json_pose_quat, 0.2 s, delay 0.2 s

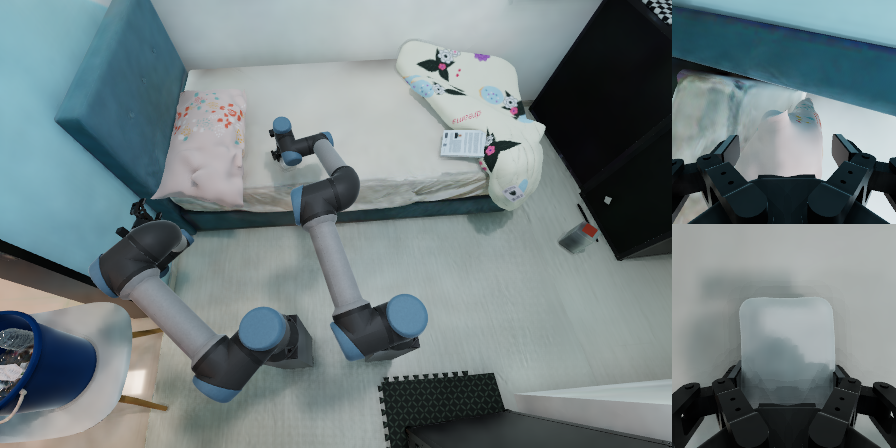R 868 178 30, 23 8 -97, 34 -94 0, 69. L 593 757 97, 96 6 -26, 24 27 93, 85. Camera -149 -3 1231, 46 -3 -89, -8 -100 -1
{"right": {"position": [0.868, 0.178, 0.030], "rotation": [0.022, -0.978, -0.170, -0.121], "gripper": 0.069}, "left": {"position": [0.593, 0.757, 0.097], "rotation": [0.472, 0.464, 0.643, 0.384], "gripper": 0.085}}

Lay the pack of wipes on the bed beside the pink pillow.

{"right": {"position": [0.868, 0.178, 0.025], "rotation": [0.022, -0.978, -0.170, -0.122], "gripper": 0.029}, "left": {"rotation": [0.472, 0.464, 0.644, 0.384]}}
